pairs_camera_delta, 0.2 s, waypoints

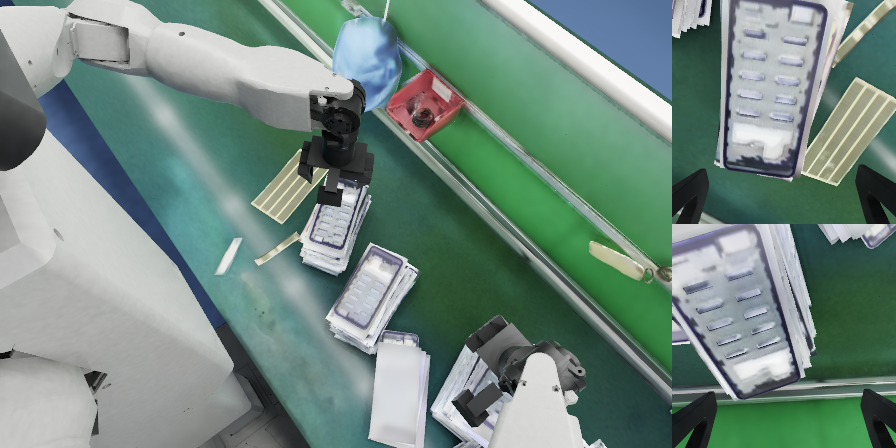R 269 217 683, 18 22 96, -61 -74 29, 89. L -3 -85 860, -7 46 89, -99 -16 0, 89. Camera 940, 0 -43 -90

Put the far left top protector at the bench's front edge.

R: position x=+10 y=+1 z=-3 rotation rx=-7.6 ry=+1.8 rz=-12.4 grip=-1 | L: position x=+5 y=+20 z=-4 rotation rx=+3.8 ry=+2.8 rz=+6.8
